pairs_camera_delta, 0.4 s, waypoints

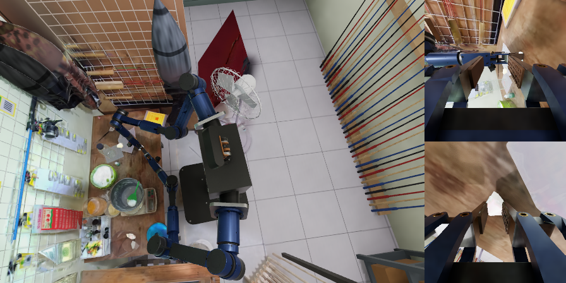R -509 37 1580, 16 42 89, -66 -63 41, 22. L -431 73 1446, -61 -61 50, 20 49 85, 40. Camera 1516, 0 -34 -94

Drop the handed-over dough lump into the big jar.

R: grip=-3 | L: position x=+0 y=+2 z=+1 rotation rx=-0.1 ry=-0.1 rz=+0.4 grip=-1
